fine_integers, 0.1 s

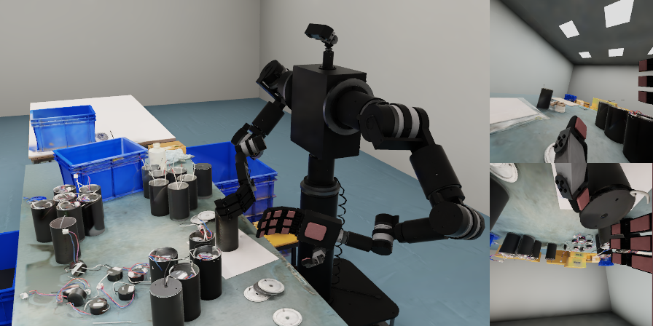R 463 43 178, 17 33 -93, 69 63 35, 88, tips -33 90 159, 5 182 205, 0 206 180, 2 226 150. L 346 481 183, 77 -1 -63, -63 -2 -77, 122, tips -34 -91 164, 70 -223 214, 66 -250 188, 61 -267 155. Camera 950 1613 960, -32 -88 -34, -94 34 0
46345,4328,17840,12038,28114,5825,8784,-3269,8988,15935,458,18237,20474,14,20619,17951,187,22567,15015,34637,48125,18276,-17118,16850,-8206,12200,-3425,-9102,16404,6959,-22311,21421,6584,-25003,18847,6104,-26703,15515

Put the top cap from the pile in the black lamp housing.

46196,4057,17953,12034,28111,5807,9438,-3221,8943,16092,1623,18967,21082,1215,21442,18572,1318,23374,15563,34637,48124,18276,-17118,16850,-8206,12200,-3425,-9102,16404,6952,-22309,21421,6574,-25001,18847,6077,-26696,15514
